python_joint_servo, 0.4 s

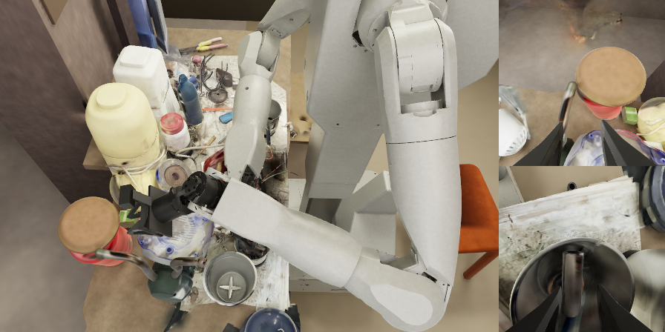R joints -39 -1 91 80 34 -6 62, 269 317 96, -18 35 -92, 32 90 28, 34. L joints -14 51 0 -123 71 36 -41, 539 384 355, 82 11 -57, 13 -99 0, 36. Camera 270 739 1152, 1 -54 -84, -100 -2 0
right.servo_j([-0.673, -0.015, 1.596, 1.395, 0.599, -0.097, 1.076])
right.gripper.move(0.034)
left.servo_j([-0.243, 0.883, 0.000, -2.143, 1.246, 0.621, -0.721])
left.gripper.move(0.036)

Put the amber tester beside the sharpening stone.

right.servo_j([-0.713, -0.025, 1.563, 1.504, 0.577, -0.161, 1.158])
